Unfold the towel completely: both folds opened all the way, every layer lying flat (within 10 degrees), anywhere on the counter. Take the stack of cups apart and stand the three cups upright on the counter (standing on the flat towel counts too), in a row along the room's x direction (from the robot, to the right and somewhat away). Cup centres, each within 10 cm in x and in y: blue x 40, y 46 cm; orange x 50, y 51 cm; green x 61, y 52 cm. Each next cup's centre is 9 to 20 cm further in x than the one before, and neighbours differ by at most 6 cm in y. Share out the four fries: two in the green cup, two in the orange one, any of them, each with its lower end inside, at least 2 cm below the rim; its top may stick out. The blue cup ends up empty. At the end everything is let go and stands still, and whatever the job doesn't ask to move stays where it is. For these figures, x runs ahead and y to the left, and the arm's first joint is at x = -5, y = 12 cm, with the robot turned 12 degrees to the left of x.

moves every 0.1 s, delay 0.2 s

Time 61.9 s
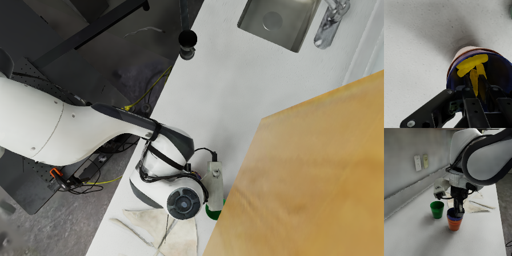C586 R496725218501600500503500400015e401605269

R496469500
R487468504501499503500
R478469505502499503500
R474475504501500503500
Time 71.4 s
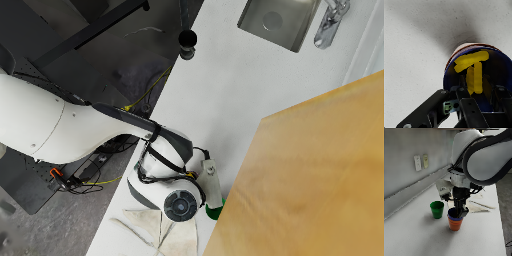C586 R494726217500600500518500402027e402605270

hold
R500500498
R500500498
R500500498500501501473
R500500499500501501473
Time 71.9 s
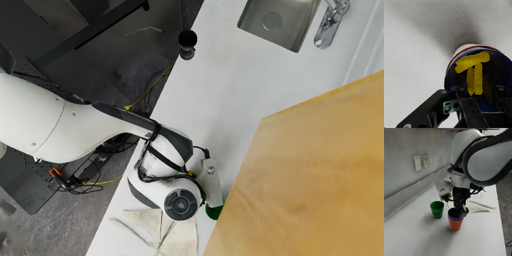C586 R494726218500600500518500402027e402605270

R501498499500500501476
R501497500500500501481
R502490500500500501481
R502484500500500501481
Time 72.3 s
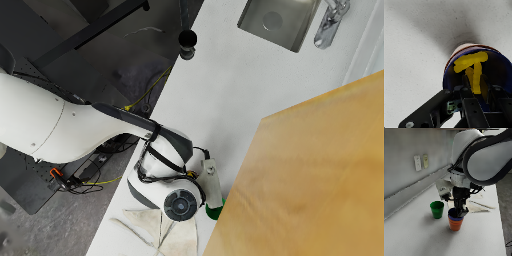C586 R494726217500600500518500402020e401605271

R504475501
R504468503
R504464505
R504463505
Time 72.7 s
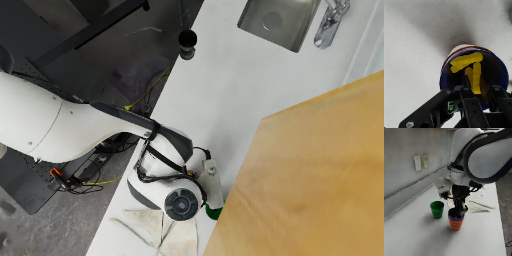C586 R495722216501600498518498402019e400604271

R503470505
R502477505
R500485504
R499491504
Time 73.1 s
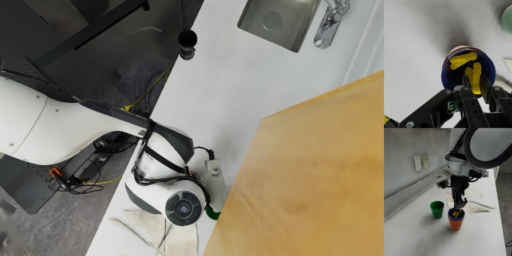C586 R497714217501600498518498402019e398602270

R498494503
R498495503
R498495503
R499496502
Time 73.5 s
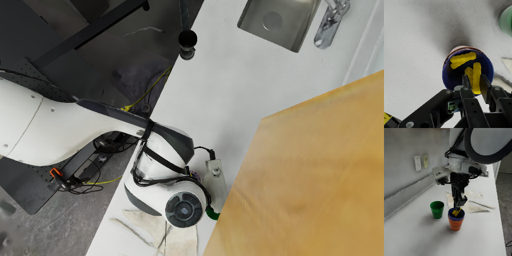C586 R497713217501600499518499402019e397602269

R500497501
hold
hold
hold
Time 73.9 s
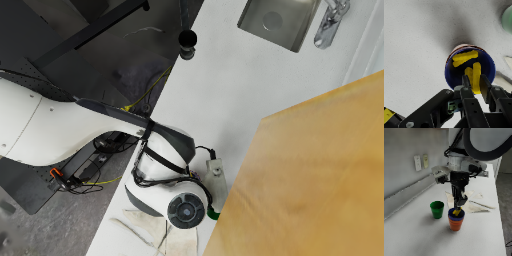C586 R496711218499600500518500402019e397602269

hold
hold
R500501500500500499488
R500501500500500499495
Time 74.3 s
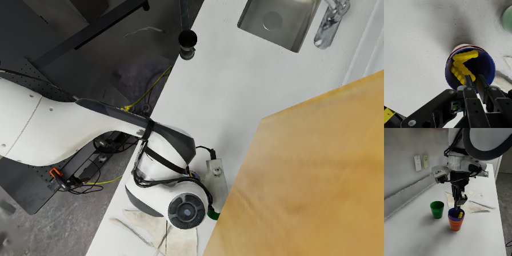C586 R496711218499600500518500402005e397602269

hold
hold
hold
hold
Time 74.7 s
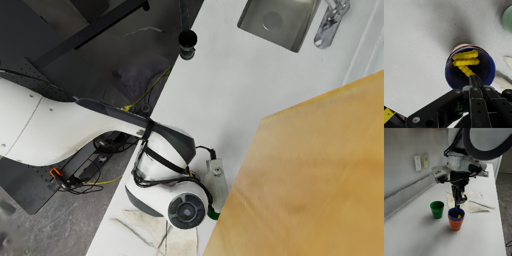C586 R496711218499600500518500402000e397602269

hold
hold
hold
hold
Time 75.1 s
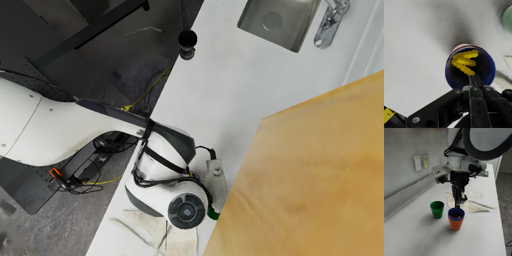C586 R496711218499600500518500402000e397602269

hold
hold
hold
hold
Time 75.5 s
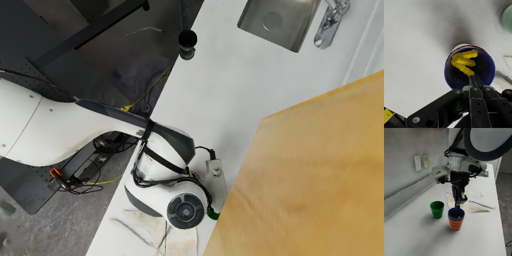C586 R496712218500600500518500402000e397602269

hold
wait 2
R500496500499500499500
R500491500499500497500
R502482498497499493500
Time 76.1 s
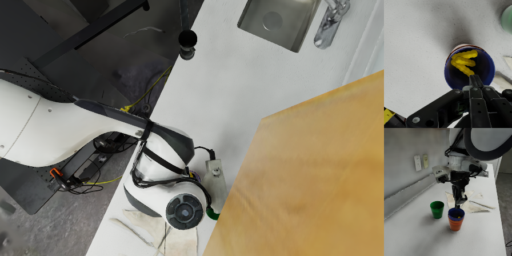C586 R496711218501600500518500402000e396601269

R503474496495498490500
R510472488493493487500
R516474483492490484500
R525485473490484485500
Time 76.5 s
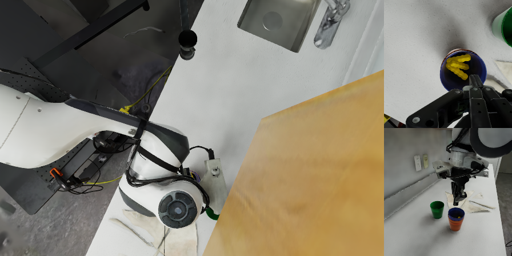C586 R499706216510599495520493402000e393599268

R532495464489480487500
R538506459489478492500
R543514456490478495500
R543524458491480500500
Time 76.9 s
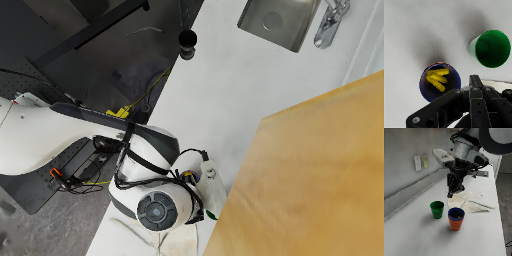C586 R507700208527596489534480408000e391598266

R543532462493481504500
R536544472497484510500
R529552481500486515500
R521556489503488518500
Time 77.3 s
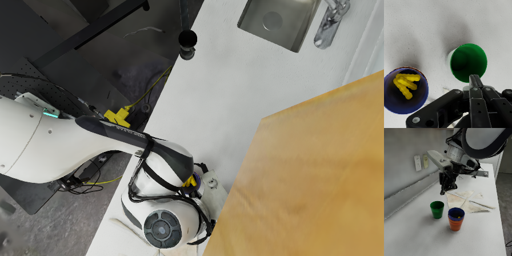C586 R516705198530595488550474417000e400605264

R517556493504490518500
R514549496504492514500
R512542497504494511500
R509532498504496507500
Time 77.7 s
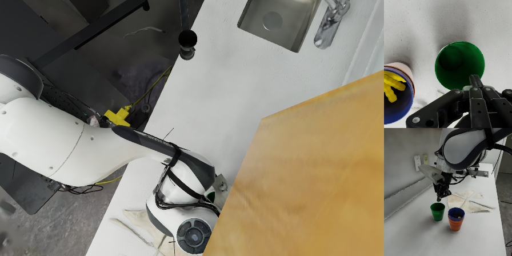C586 R519718196517598492560483422000e411614262

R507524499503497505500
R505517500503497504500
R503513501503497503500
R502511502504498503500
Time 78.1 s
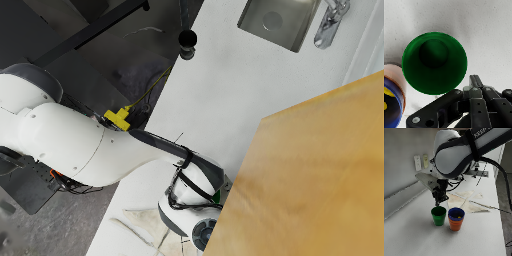C586 R521724195513599492562485423000e416619261

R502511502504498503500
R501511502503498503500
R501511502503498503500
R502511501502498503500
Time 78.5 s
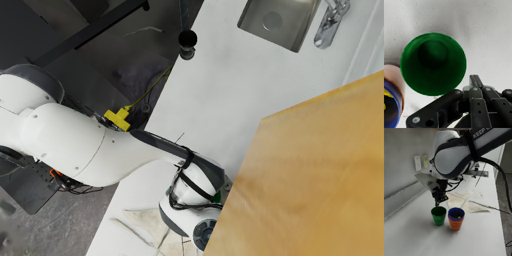C586 R521724196513599493562486423000e417620261

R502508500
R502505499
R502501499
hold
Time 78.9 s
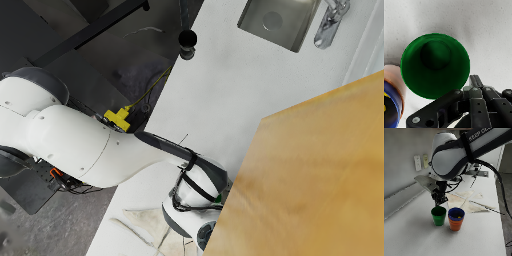C586 R521727196511599495564489424000e418622260

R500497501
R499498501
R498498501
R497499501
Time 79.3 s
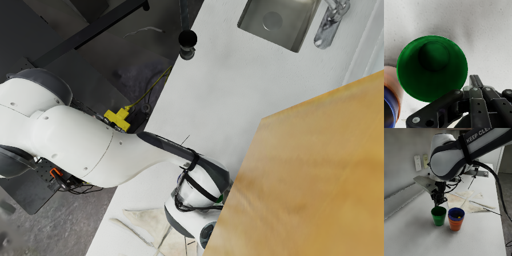C586 R522727196511599495564489424000e419622260

R497499501
R497499501
R497499501
R497499501
R498496501
R498493500500501499500
R498485500499501497500
R498478500499501496500
R496474506499506495500
R495473511499511495500
R492480522501521497500
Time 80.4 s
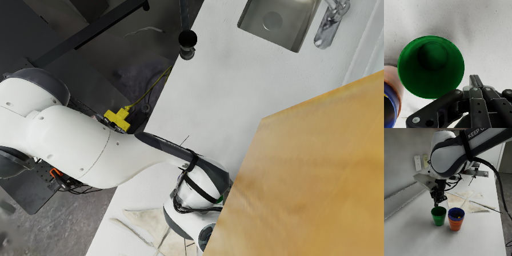C586 R522723195513599495563488424000e417620260

R491487531502529499500
R489494534503533500500
R488498534504533501500
R488499526503527501500
